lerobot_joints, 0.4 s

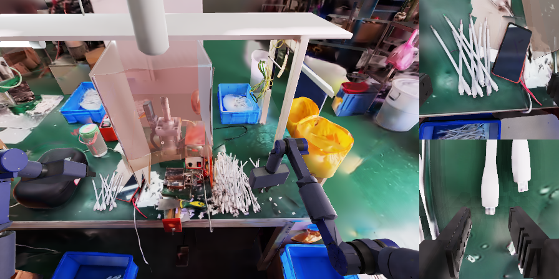R joints -53 94 88 -63 -2 92 -5, 591 -250 26, 5 1 -100, 16 -99 0, 26. L joints 49 90 -94 -96 -12 102 -6, 547 459 202, 50 -21 -84, 0 -97 24, 82. Base. Camera 87 0 793, 74 -2 -67, -2 -100 0
{"right_j1.pos": -53.3, "right_j2.pos": 94.2, "right_j3.pos": 87.9, "right_j4.pos": -63.5, "right_j5.pos": -2.2, "right_j6.pos": 91.7, "right_j7.pos": -5.5, "right_grip.pos": 32, "left_j1.pos": 48.6, "left_j2.pos": 89.8, "left_j3.pos": -93.8, "left_j4.pos": -96.5, "left_j5.pos": -12.2, "left_j6.pos": 101.9, "left_j7.pos": -6.1, "left_grip.pos": 100, "forward.pos": 0.0, "left.pos": 0.0, "turn_left.pos": 0.0}

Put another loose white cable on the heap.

{"right_j1.pos": -53.3, "right_j2.pos": 94.2, "right_j3.pos": 88.0, "right_j4.pos": -61.7, "right_j5.pos": -2.2, "right_j6.pos": 89.9, "right_j7.pos": -5.5, "right_grip.pos": 32, "left_j1.pos": 48.6, "left_j2.pos": 89.8, "left_j3.pos": -93.8, "left_j4.pos": -96.5, "left_j5.pos": -12.2, "left_j6.pos": 101.9, "left_j7.pos": -6.1, "left_grip.pos": 100, "forward.pos": 0.0, "left.pos": 0.0, "turn_left.pos": 0.0}
